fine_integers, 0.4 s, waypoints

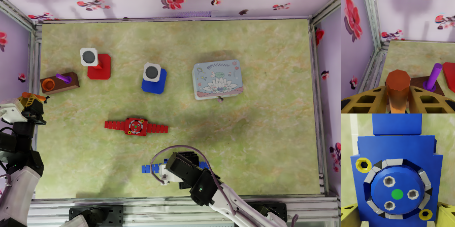R 181 -21 53, 3 22 -97, 100 3 4, 66. L 436 482 161, 96 6 -28, 6 -100 0, 19. Camera 307 20 862, 9 0 -100, -2 -100 0
18068,-2074,5306,-20793,-21606,-2782,6591,43560,48192,16066,-24782,-714,-18650,1897

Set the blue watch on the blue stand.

18077,-2078,5305,-20791,-21617,-2785,5164,48340,48594,15245,-24815,-797,-18458,388
